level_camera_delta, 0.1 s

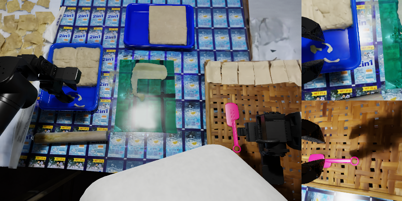R 347 717 126, 24 95 18, -97 24 2, 36. L -323 807 296, 18 98 -3, -14 0 -99, 40. Camera 871, 0 95 32, 100 0 0

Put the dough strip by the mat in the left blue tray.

R500500500 L483456493501500500501
